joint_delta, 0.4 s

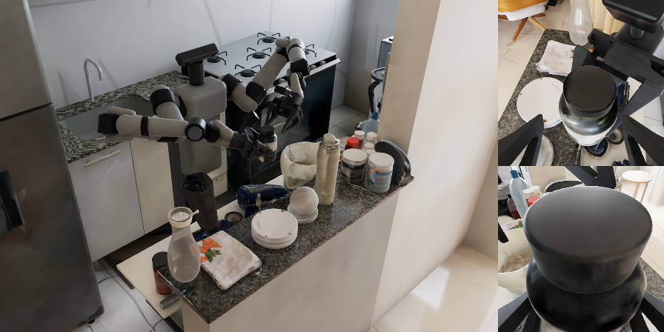R joints 23 113 67 -143 118 17 -18, 414 -36 396, 42 83 -35, 89 -45 -1, 64. L joints 21 132 77 -121 119 26 -43, 417 3 457, 15 -85 -51, -98 -18 1, 67. Camera 1431 -1022 1284, -62 55 -56, 67 75 0

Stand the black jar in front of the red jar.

R535345565495461635492460 L490418473502423540429501
